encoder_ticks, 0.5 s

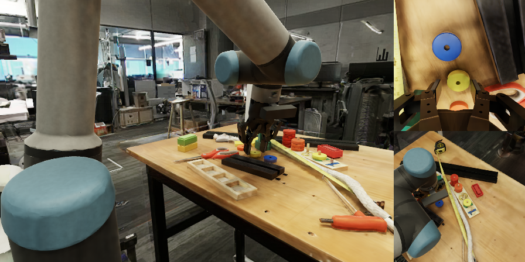R joints -190 -80 116 -129 -76 102, 530 105 25, 10 23 -97, -93 36 -1, 45. Camera -40 -308 244, 62 75 -23, 77 -64 -3
-111,1134,3366,584,1183,3204,45

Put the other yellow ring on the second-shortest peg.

-111,1134,3370,583,1183,3205,45
